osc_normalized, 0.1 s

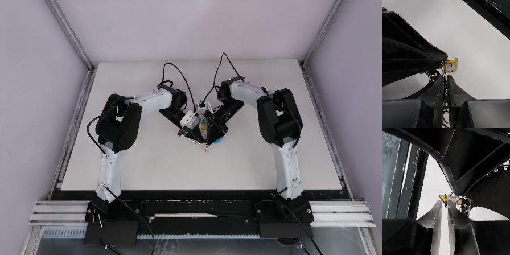R 257 -47 95, -55 73 -41, 75 22 -63, 3. L 261 -17 91, -55 -78 -31, -80 59 -7, 2. Camera -115 -1 853, 49 3 -87, 0 -100 -3

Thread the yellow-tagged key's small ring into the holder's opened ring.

[0.000, 0.000, 0.000, 0.000, 0.000, 0.000, 1.00, 0.000, 0.000, 0.000, 0.000, 0.000, 0.000, 1.00]
